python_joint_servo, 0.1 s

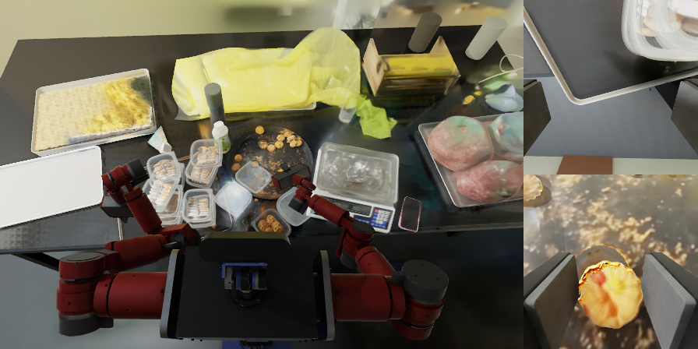R joints 145 -101 8 30 33 -27 -144, 603 -117 31, 61 32 -72, 47 -88 0, 39. L joints -118 -121 78 -117 51 134 34, 312 443 179, -5 2 -100, 1 -100 -2, 78. Camera -106 -25 1313, 47 0 -88, 1 -100 0
right.servo_j([2.524, -1.765, 0.132, 0.524, 0.574, -0.478, -2.515])
right.gripper.move(0.039)
left.servo_j([-2.063, -2.113, 1.364, -2.046, 0.886, 2.342, 0.595])
left.gripper.move(0.078)

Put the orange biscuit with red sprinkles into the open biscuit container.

right.servo_j([2.497, -1.650, 0.199, 0.788, 0.448, -0.624, -2.433])
right.gripper.move(0.036)
left.gripper.move(0.077)
